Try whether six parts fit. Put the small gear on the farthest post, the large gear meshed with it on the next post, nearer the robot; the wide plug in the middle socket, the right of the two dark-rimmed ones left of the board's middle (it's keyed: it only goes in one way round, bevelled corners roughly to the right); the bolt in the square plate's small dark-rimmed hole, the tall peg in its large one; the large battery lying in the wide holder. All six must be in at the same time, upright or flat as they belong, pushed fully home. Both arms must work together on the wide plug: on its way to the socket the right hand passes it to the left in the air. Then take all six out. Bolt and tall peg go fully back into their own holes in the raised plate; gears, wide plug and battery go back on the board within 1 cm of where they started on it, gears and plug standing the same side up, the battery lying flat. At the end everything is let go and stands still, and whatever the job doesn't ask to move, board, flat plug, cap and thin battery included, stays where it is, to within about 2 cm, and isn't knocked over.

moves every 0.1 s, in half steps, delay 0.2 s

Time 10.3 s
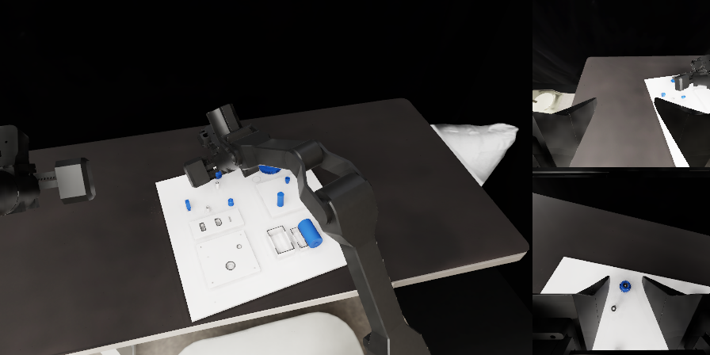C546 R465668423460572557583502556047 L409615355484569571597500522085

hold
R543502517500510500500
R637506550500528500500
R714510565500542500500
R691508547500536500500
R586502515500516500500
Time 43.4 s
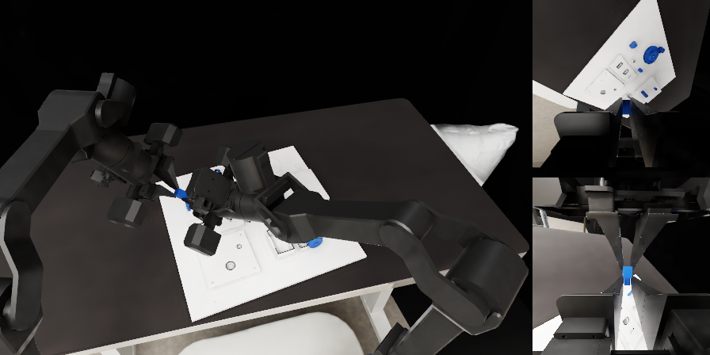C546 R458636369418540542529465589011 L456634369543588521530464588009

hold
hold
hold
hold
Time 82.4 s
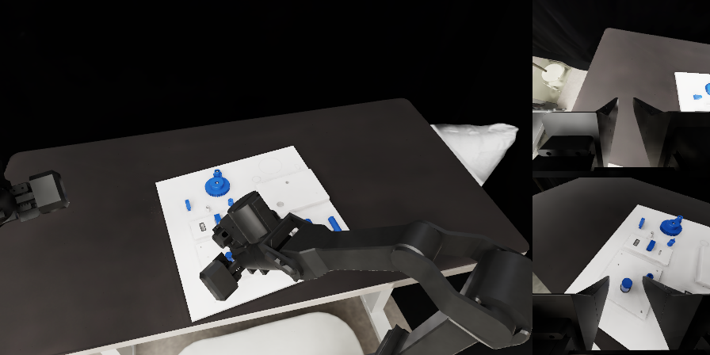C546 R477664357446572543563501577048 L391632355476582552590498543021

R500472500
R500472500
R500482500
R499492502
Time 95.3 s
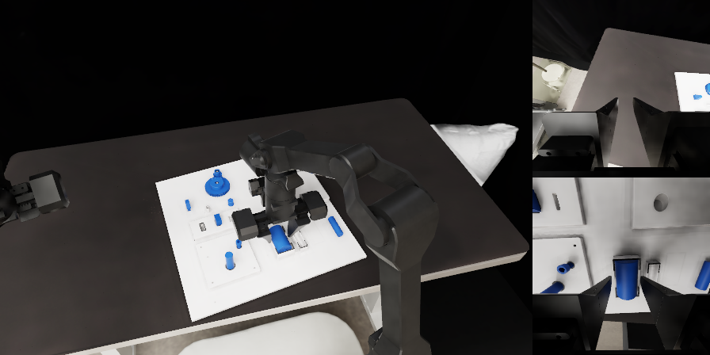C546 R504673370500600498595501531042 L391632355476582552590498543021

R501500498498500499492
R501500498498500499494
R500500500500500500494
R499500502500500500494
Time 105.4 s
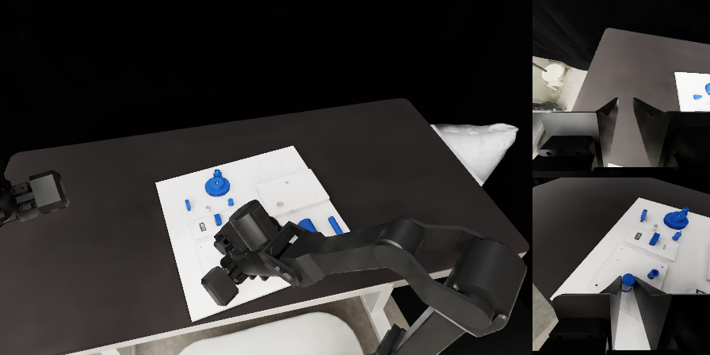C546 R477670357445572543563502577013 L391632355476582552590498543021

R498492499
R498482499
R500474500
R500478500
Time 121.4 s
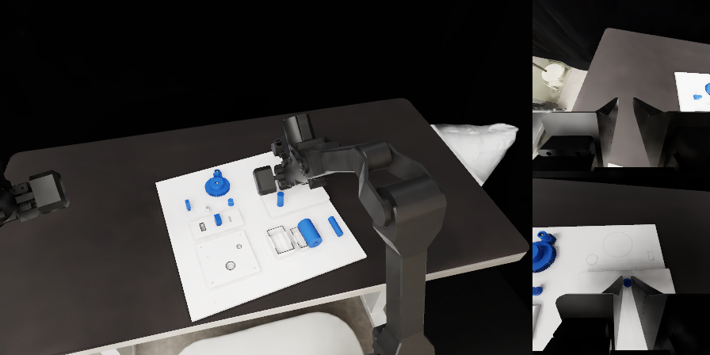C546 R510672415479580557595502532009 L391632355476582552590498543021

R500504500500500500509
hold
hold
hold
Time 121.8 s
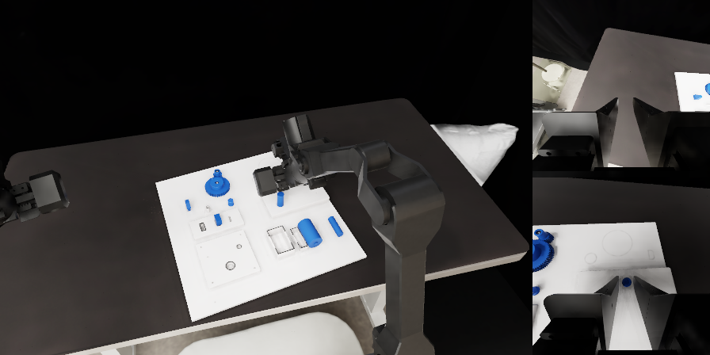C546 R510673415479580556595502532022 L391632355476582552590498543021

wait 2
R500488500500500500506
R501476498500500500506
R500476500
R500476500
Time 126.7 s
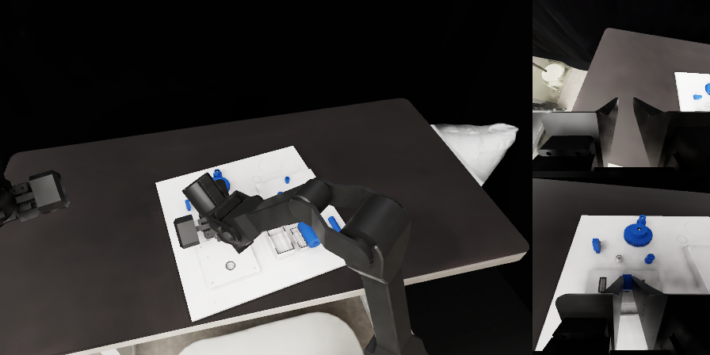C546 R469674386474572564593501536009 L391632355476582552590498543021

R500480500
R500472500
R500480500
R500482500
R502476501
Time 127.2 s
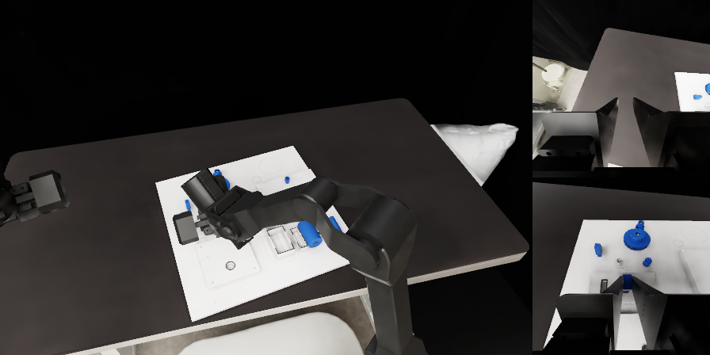C546 R469670386474572564593501536009 L391632355476582552590498543021

R500480500
R500482500
R501476498
R500480500
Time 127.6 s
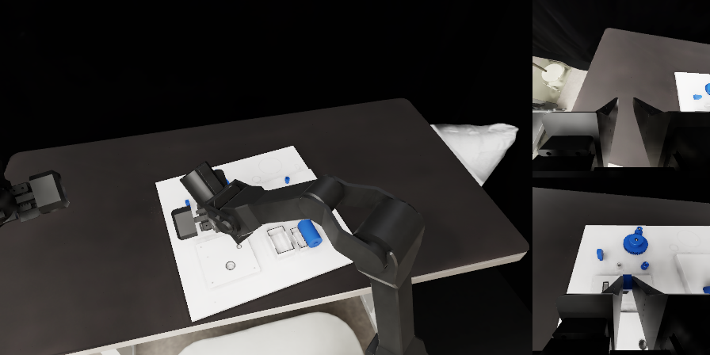C546 R469667386474572564593501536009 L391632355476582552590498543021

R500480500
R501476498
R500480500
R500480500
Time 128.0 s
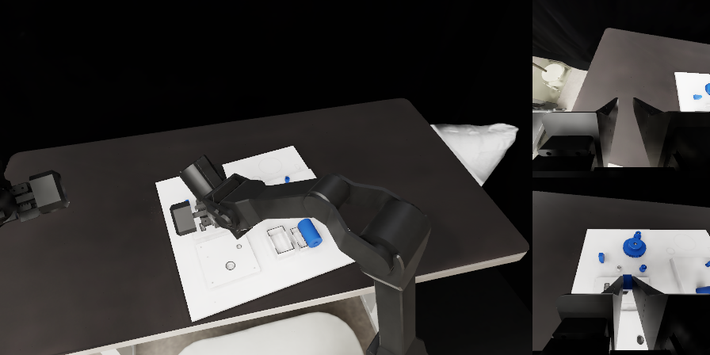C546 R469663386474572564593501536009 L391632355476582552590498543021

R500476500
R500480500
R500492500
hold
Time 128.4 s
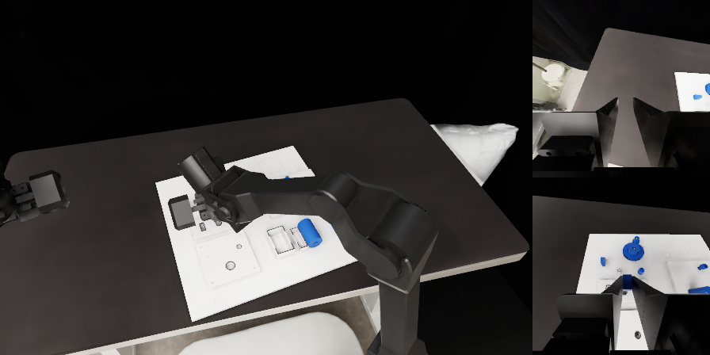C546 R469658386474572564593501536009 L391632355476582552590498543021

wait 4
R507504511
R525514545498500499500
R552524588497498497500
R585532622495496496500
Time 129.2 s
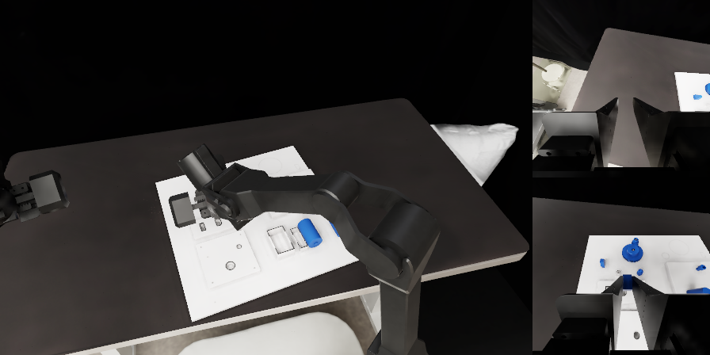C546 R470658388474572564593501535009 L391632355476582552590498543021

R613536638496494499500
R636538640500492500500
R647534627504492501500
R644530605506494500500
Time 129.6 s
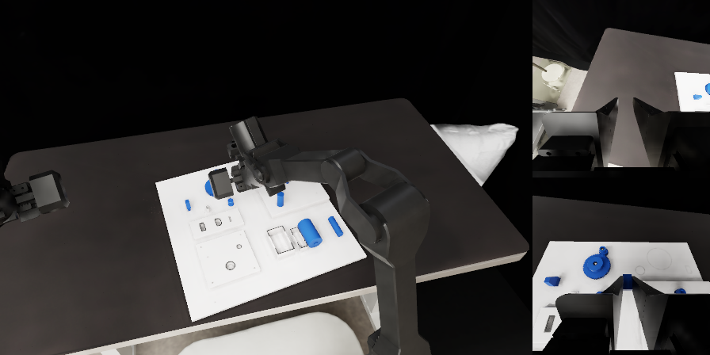C546 R492666415473574561592502538009 L391632355476582552590498543021

R622522576506496500500
R578514544
R530504517
hold
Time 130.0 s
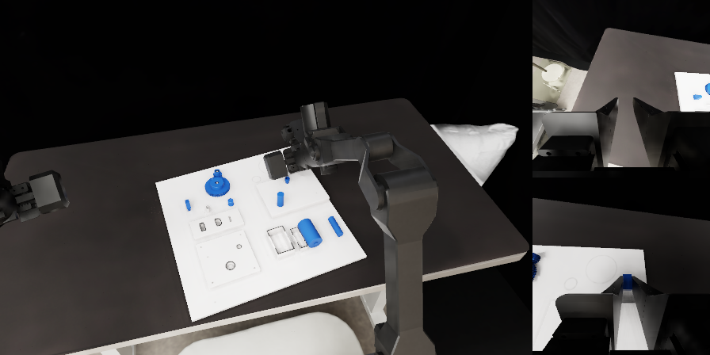C546 R515671431471572563591501540009 L391632355476582552590498543021

R496500499
hold
hold
hold
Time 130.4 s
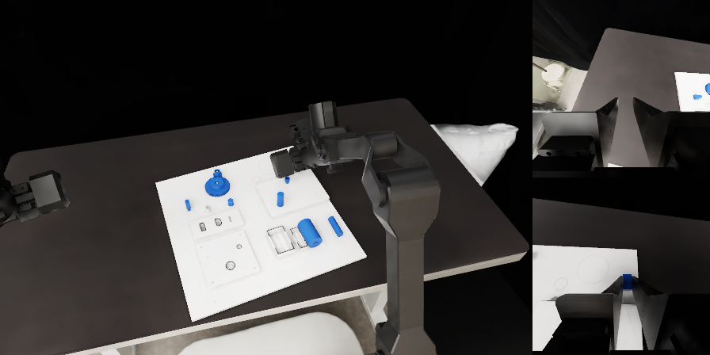C546 R517671432471572563591501541009 L391632355476582552590498543021

R500504500504500501500
R500508500506500502500
R501512498
R500510500
R500508500
R500508500
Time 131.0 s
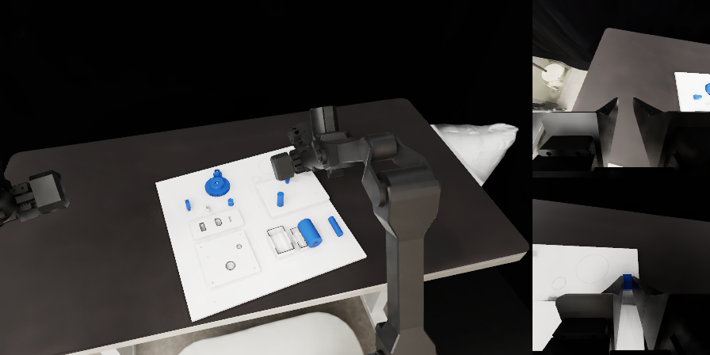C546 R517673432470570565591501541009 L391632355476582552590498543021

R500506500500500500514
R500504500500500500514
R500500500500500500509
hold
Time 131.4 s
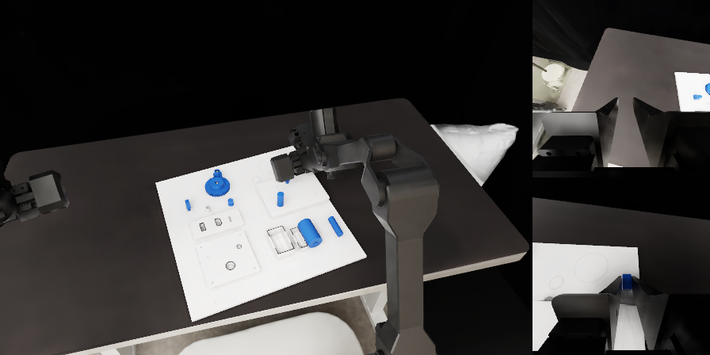C546 R517674432470570565591501541019 L391632355476582552590498543021

hold
hold
hold
hold
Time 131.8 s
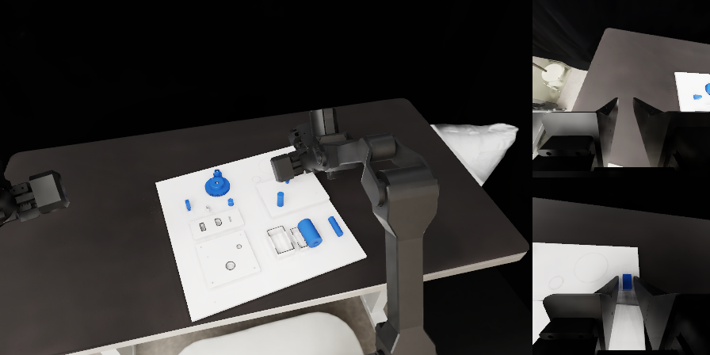C546 R517674432470570565591501541022 L391632355476582552590498543021

R500490500500500500527
R500480500500500500527
R500474500500500500513
R500474500
R500474500
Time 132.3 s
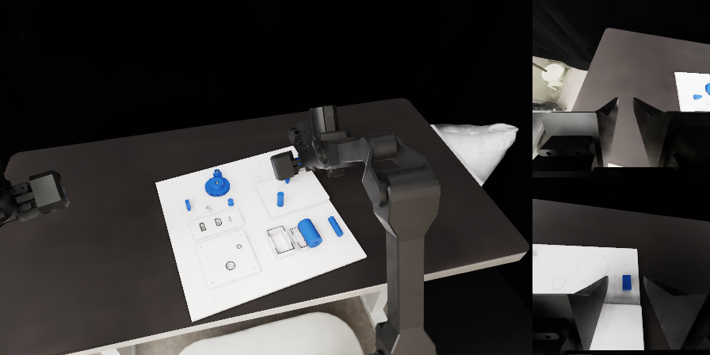C546 R517671432470570564591501541050 L391632355476582552590498543021

R500476500
R500486500
R500496500
hold
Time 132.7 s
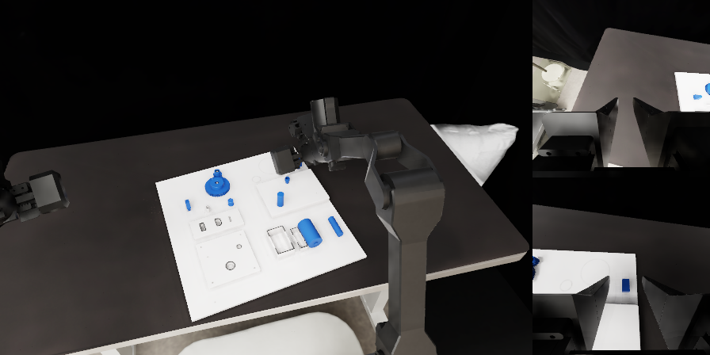C546 R517667432470570564591501541048 L391632355476582552590498543021

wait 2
R475500498500498500500
R414502485500490500500
R341508464497482501500
R295510438496478501500
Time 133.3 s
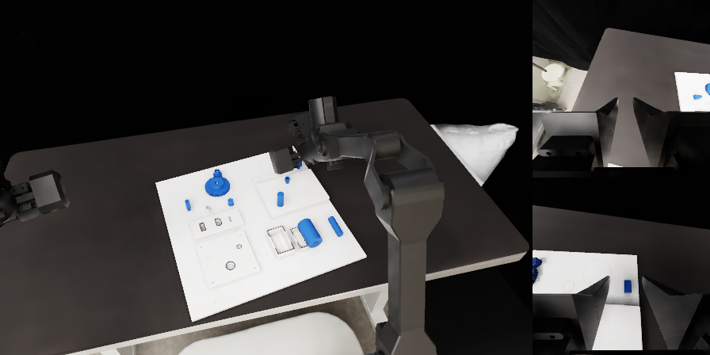C546 R511667431469570564590501543048 L391632355476582552590498543021

R291510419496478499500
R323510418499480497500
R386506439500486500500
R456504474
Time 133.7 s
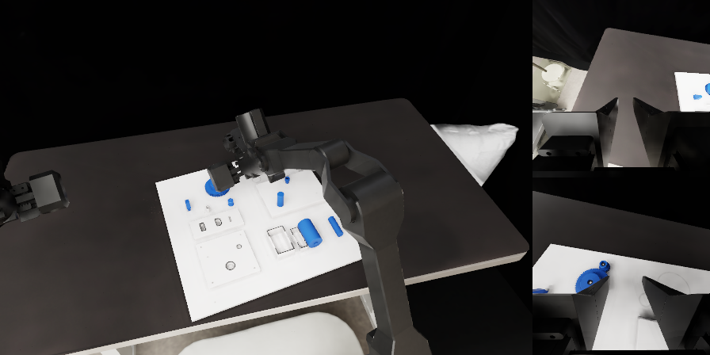C546 R471669416459572556582502557048 L391632355476582552590498543021

R495502496
R504500501
R500502500
hold
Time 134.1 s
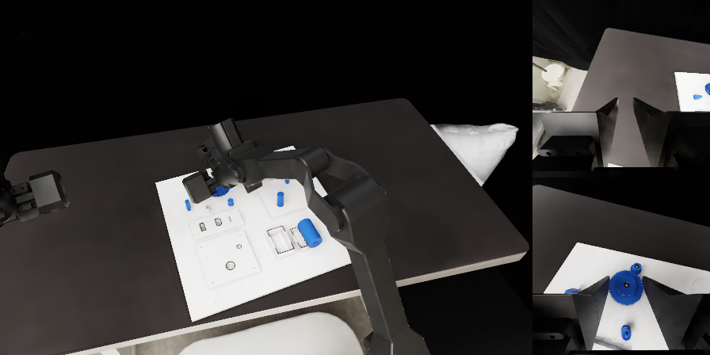C546 R466669413458572556581502559048 L391632355476582552590498543021

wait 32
R500504500
R502514501
R500518500
R500520500
R500516500500502500495
R500510500500502500495
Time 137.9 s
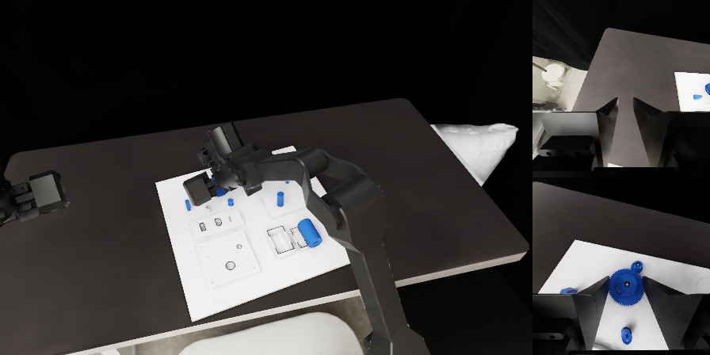C546 R466672413458572556581502559048 L391632355476582552590498543021

R500504500500500500479
R503502499498500499481
R501502498498500499491
R500502500500500500493
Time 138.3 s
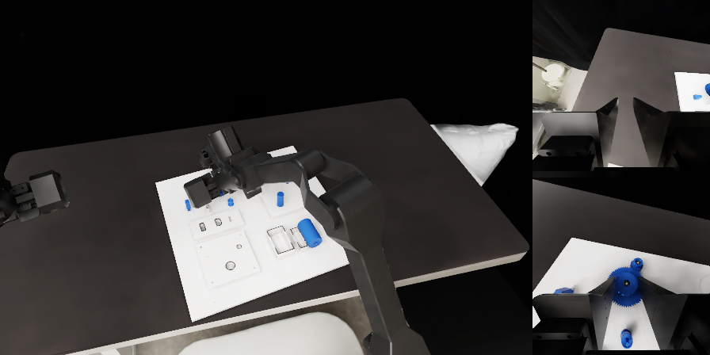C546 R466673413458572556581502558030 L391632355476582552590498543021

R500502500500500500493
R501500498500500500493
R501496498
R500492500
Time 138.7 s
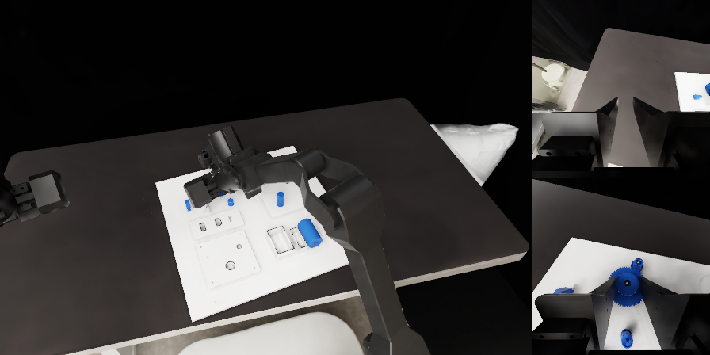C546 R466673413458572556581502558029 L391632355476582552590498543021

R500488500
R499482502
R499482502
R499482502
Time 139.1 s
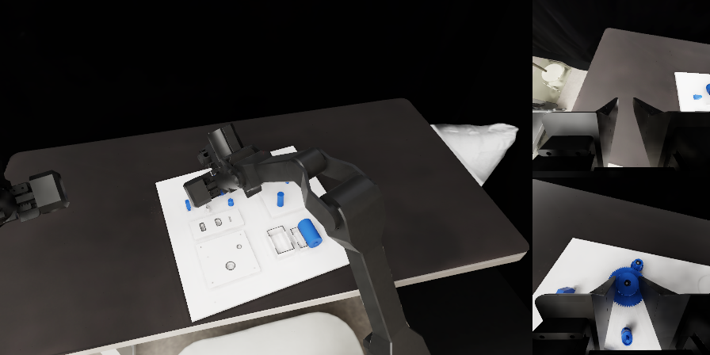C546 R466672413459572556581502558029 L391632355476582552590498543021

R500484500
R500486500
R499486502
R499486502
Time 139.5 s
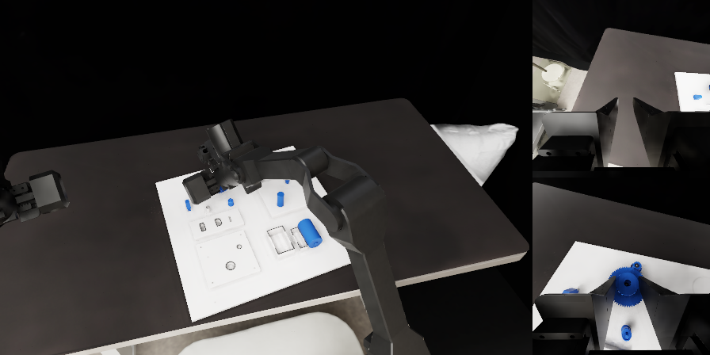C546 R466670413459572556581502558029 L391632355476582552590498543021

R499488502
R499486502
R500488500
R500490500
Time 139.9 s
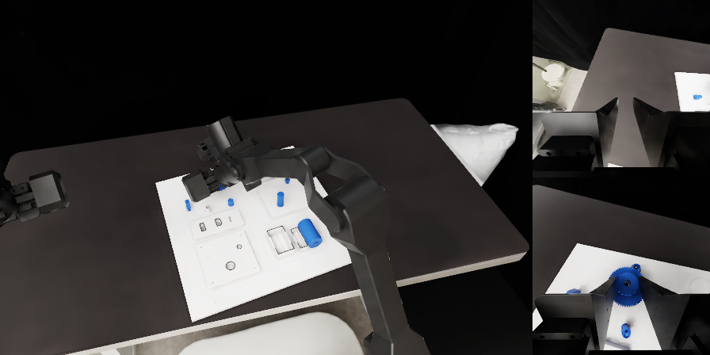C546 R466668413459572556581502558029 L391632355476582552590498543021

R499488502
R499486502
R499486502
R499488502
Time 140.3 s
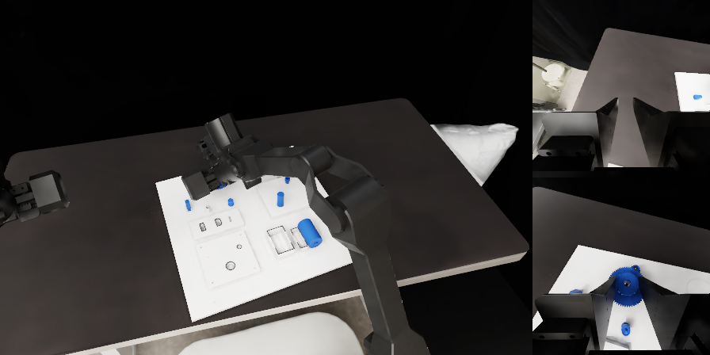C546 R466666413459572556581502558029 L391632355476582552590498543021

R499490502
R500494500
R500496500
R500498500500500500504
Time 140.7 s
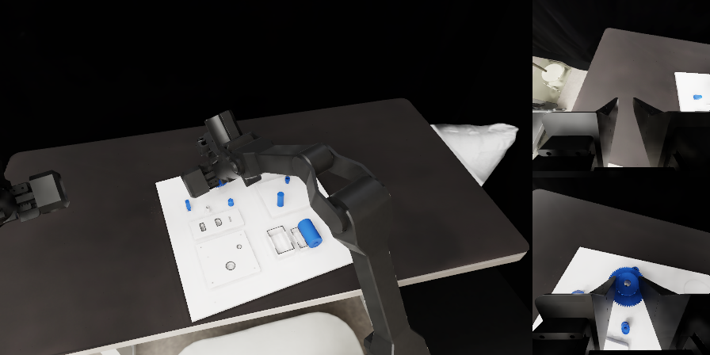C546 R466664413459572556581502558029 L391632355476582552590498543021

R500498500500500500490
R499496502
R499498502500500500504
hold
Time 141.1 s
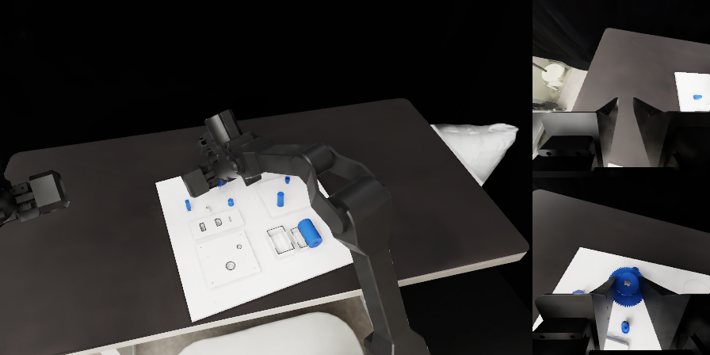C546 R466664413459572556581502558029 L391632355476582552590498543021

hold
hold
hold
R539510528500508500500
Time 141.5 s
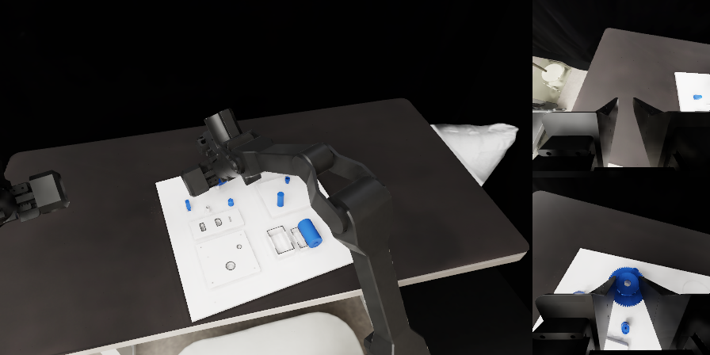C546 R466664413459572556581502558029 L391632355476582552590498543021

R628528589500530500500
R707546624500546500500
R689542597500542500500
R589520541500520500500
R513504506
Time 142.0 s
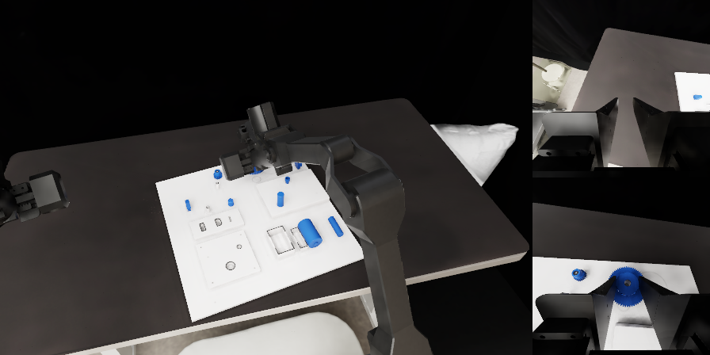C546 R493670430472572564592502539029 L391632355476582552590498543021

R494498498
hold
hold
hold
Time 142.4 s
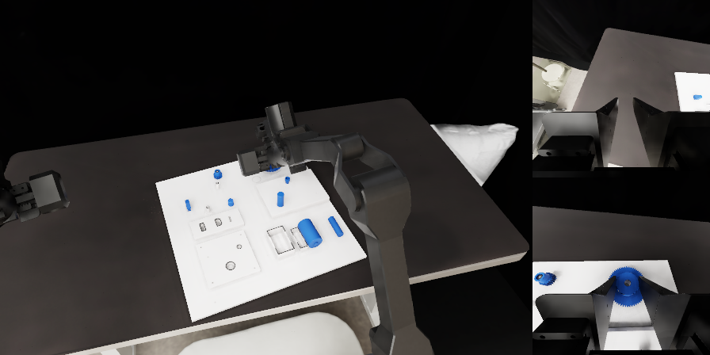C546 R499671433475572565594501535029 L391632355476582552590498543021

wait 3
R500506500
R499510502498498499500
R499512502
R497510501
R499508502
R500508500
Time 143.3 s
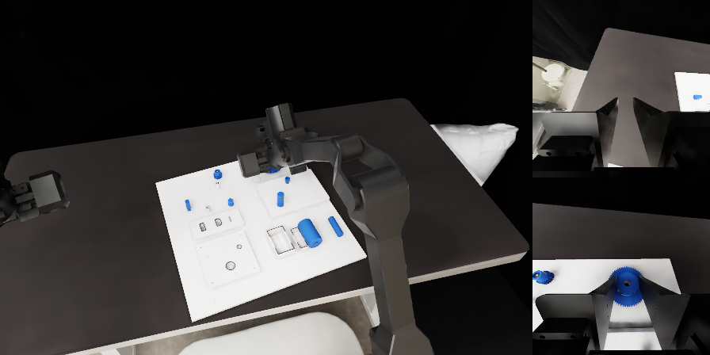C546 R499673433474573564593502535029 L391632355476582552590498543021

R500506500500500500514
R500502500500500500514
R500502500498500499509
hold
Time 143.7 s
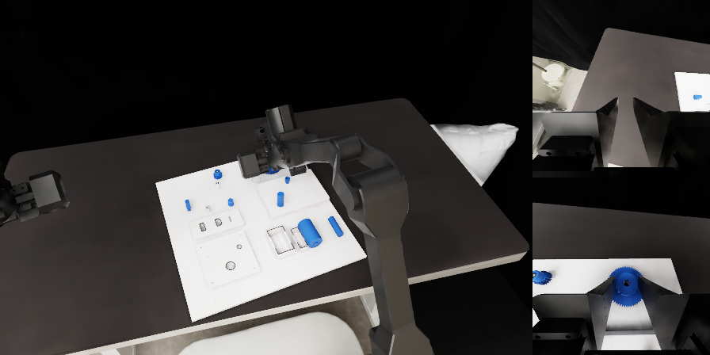C546 R499674433474572564594502535039 L391632355476582552590498543021

hold
hold
hold
hold
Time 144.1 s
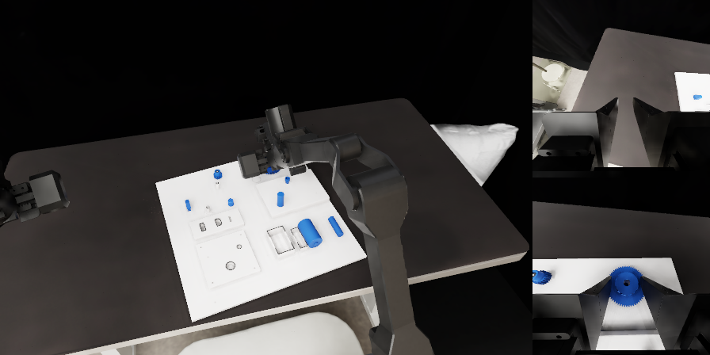C546 R499674433475573564594502535042 L391632355476582552590498543021

R500488500
R500474500
R500480500
R500482500
R501478498
R500482500
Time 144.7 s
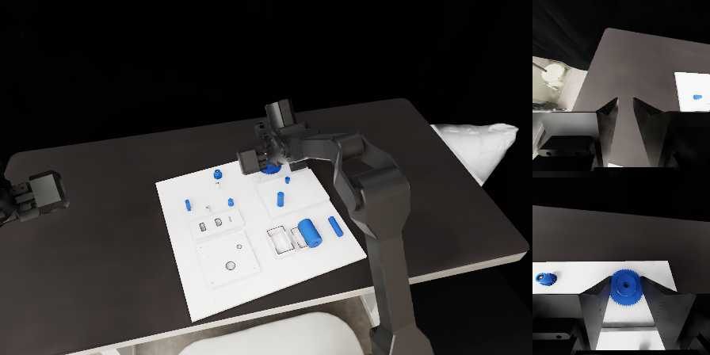C546 R499671433475573563594502535042 L391632355476582552590498543021

R500492500
hold
hold
hold
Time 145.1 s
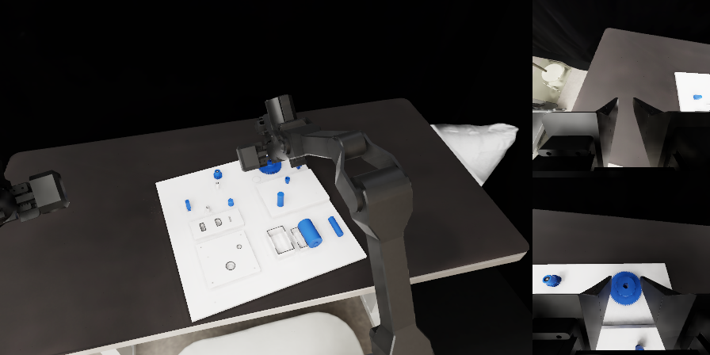C546 R499668433475573564594502535042 L391632355476582552590498543021

hold
R458502492502492501500
R362502471502474501500
R287504441502460501500
R316504439502464501500
R416504469502482501500
R488502498
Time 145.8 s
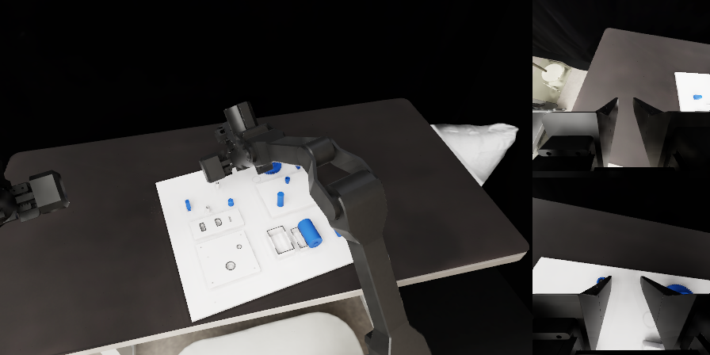C546 R471669425462572558585502553042 L391632355476582552590498543021

R505502504
hold
hold
hold
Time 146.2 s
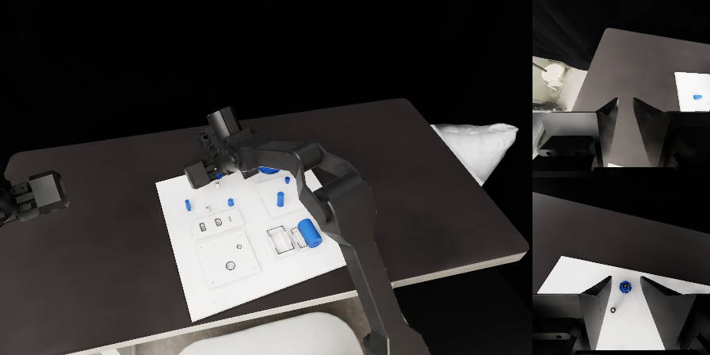C546 R465669423460572557583502556042 L391632355476582552590498543021

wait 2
R503506499
R501514498
R502518501
R500520500
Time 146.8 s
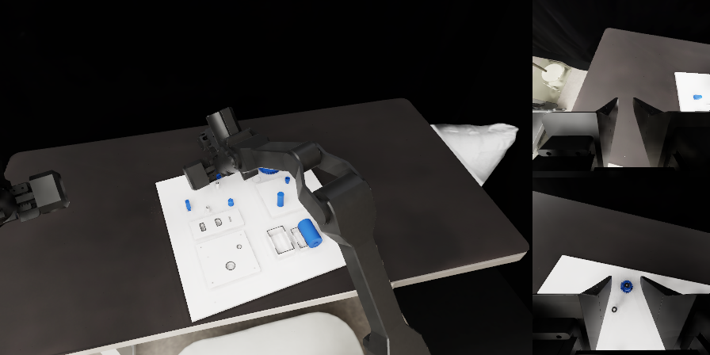C546 R465670423460572557583502556042 L391632355476582552590498543021

R500512500
R500508500500502500485
R500506500500502500485
R502504501500500500478
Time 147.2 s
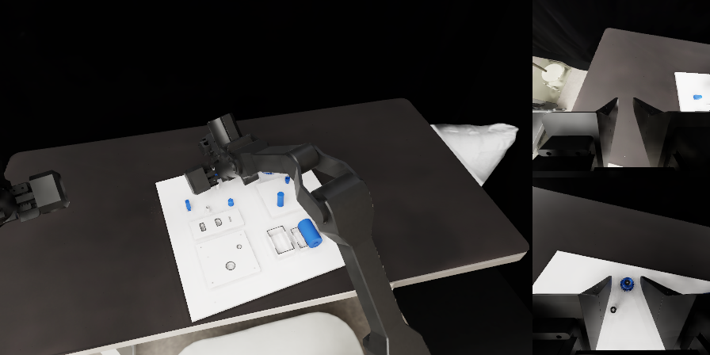C546 R465673423460572557583502556036 L391632355476582552590498543021

R500502500500500500486
R499500502500500500491
hold
hold
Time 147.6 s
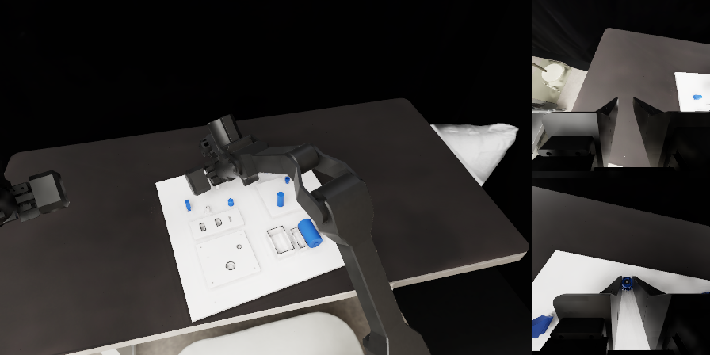C546 R465674423460572557583502556012 L391632355476582552590498543021

hold
R498496499500500500505
R500492500
R500484500
R500476500
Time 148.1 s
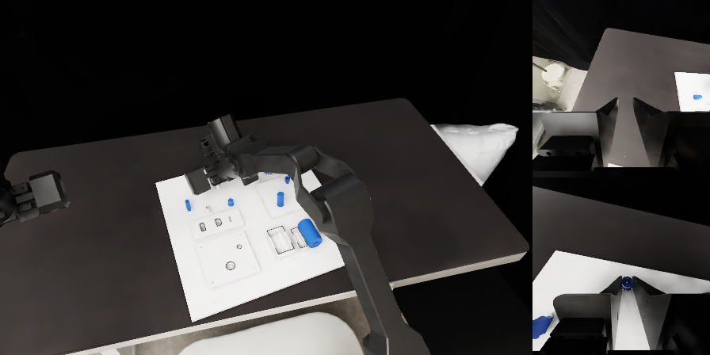C546 R465673423460572557583502556012 L391632355476582552590498543021

R500472500
R500474500
R500476500
R500476500
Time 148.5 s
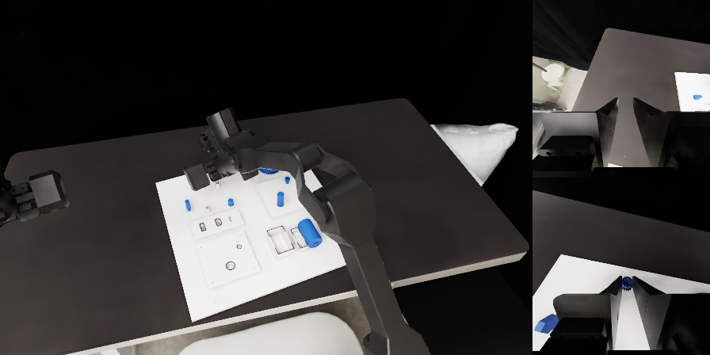C546 R465669423460572557583502556012 L391632355476582552590498543021

R500486500
R500492500
hold
hold
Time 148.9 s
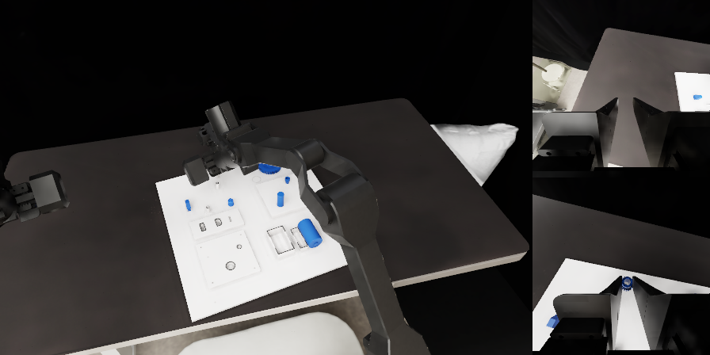C546 R465666423460572557583502556012 L391632355476582552590498543021

R515500501500502500500
R552506501500508500500
R594514498500516500500
R615522491498518499500
R608518487500518500500
